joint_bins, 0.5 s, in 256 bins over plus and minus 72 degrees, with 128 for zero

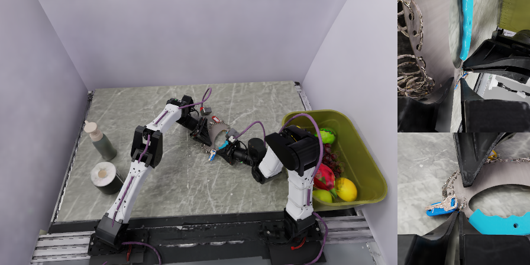R joints 21 117 26 74 -32 -8, 339 -83 25, 56 79 -25, 81 -58 -1, 3. L joints -25 166 149 -70 64 -1, 389 -44 28, -36 -82 -44, -21 -39 90, 10. Camera -141 19 881, 57 -2 -82, -6 -100 -2

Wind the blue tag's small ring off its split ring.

128 128 128 128 128 128 0 128 128 129 128 128 128 33
